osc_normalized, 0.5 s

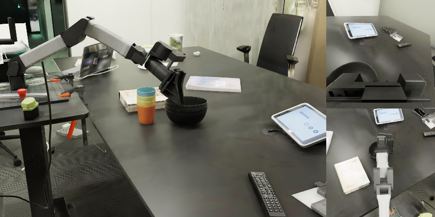R 606 -288 117, 58 -64 -50, -64 -74 21, 35. Camera 246 -1440 556, 23 90 -36, 97 -25 0

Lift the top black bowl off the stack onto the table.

[-0.005, 0.000, -0.011, -0.004, -0.009, -0.008, 0.05]
